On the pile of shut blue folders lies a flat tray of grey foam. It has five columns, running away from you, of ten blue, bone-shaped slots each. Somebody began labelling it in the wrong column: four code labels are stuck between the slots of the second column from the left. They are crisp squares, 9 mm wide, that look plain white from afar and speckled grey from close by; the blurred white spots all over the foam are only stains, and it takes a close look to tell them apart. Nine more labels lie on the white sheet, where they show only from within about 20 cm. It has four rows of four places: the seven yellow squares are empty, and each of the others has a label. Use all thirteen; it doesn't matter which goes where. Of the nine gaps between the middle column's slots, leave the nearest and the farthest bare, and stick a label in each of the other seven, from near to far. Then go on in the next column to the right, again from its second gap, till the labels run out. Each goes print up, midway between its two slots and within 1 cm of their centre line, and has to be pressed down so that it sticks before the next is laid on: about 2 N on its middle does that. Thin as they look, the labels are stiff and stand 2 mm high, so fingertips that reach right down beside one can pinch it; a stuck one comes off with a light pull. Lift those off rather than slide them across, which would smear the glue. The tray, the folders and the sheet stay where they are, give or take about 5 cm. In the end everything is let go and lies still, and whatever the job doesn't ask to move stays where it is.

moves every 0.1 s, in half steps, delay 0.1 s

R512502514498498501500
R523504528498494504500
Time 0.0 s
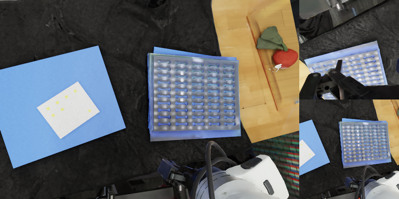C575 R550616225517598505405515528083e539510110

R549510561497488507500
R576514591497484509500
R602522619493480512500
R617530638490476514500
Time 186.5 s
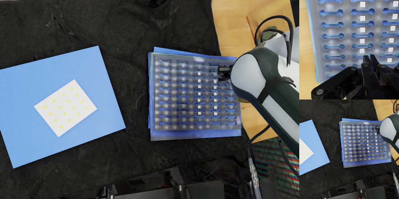C575 R598653285499600499400499502007e568527189

R436398480502502499540
R439428476501502497540
R442448474501504497540
R456464476501504497540
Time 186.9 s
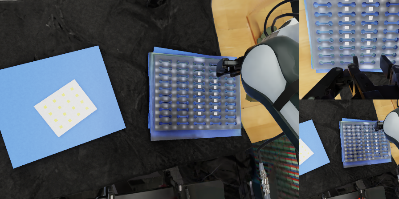C575 R589638285499600500400499500041e563520182

R467474479499506498537
R481482482499506498528
R487486484501506497520
R492488488501506497511
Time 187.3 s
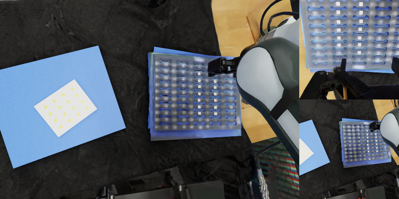C575 R585635283499600499400499500076e561518180

R493490490501506497500
R495490492501506497500
R495490492501506497500
R495490492501506497500
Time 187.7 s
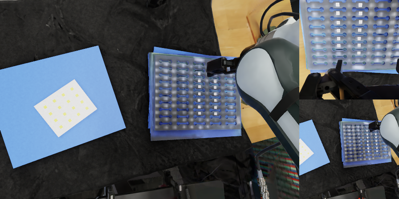C575 R584635283499600499400499500083e560517179

R496492493
R498494494
R502498496
R506500498
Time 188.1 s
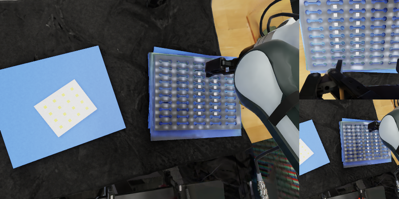C575 R583633282499600500400499502083e560516178

R507502500
R506502501
R504502502
R502502503
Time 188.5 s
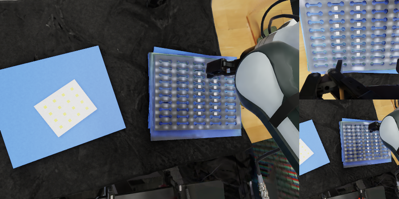C575 R584633281500600499400500503083e559516177

R501502504
R502502503
R502502503
R502502503
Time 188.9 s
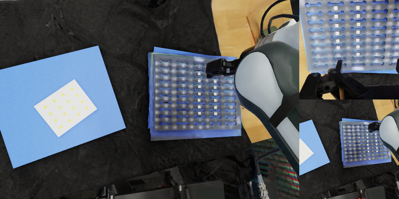C575 R583633281500600499400500503083e559516177

R502502503
R502502503
R502502503
R502502503
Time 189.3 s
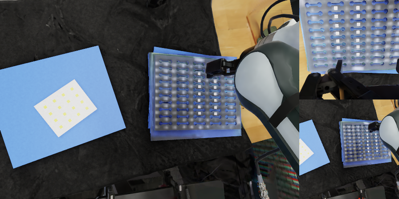C575 R583633281500600499400500503083e559516177

R502502503
R502502503
R502502503
hold
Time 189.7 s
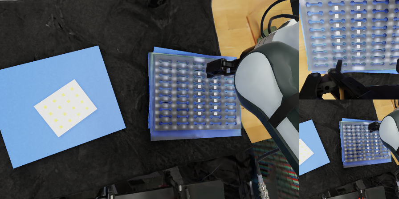C575 R584633281500600500400500502083e559516177

done
